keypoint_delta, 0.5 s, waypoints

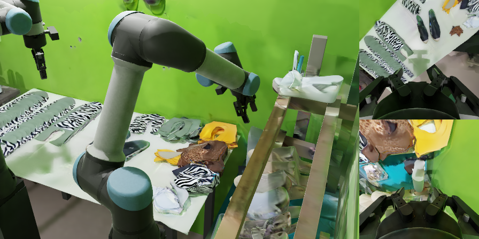R 280 739 1258, 40 90 -14, 48 -7 88, 84. L -516 566 1281, 0 100 0, 44 0 -90, 85. Camera 937, 0 52 86, 100 0 0

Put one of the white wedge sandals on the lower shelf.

R540597484497500495501501503 L500500500
